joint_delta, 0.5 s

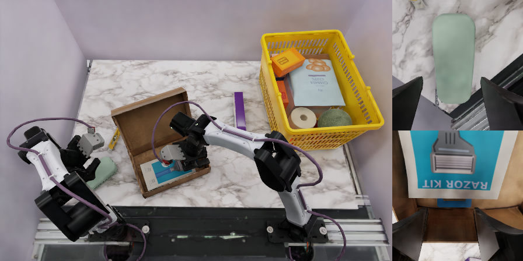R joints 53 123 97 -55 -12 -61, 254 44 46, -9 25 -97, 91 42 2, 61. L joints 42 79 57 -68 28 90, 193 419 107, 31 -34 -89, -73 -68 0, 80. Camera -131 38 983, 48 0 -88, 0 -100 0

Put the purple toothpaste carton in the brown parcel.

R483394518417521602501 L500500500500500500501
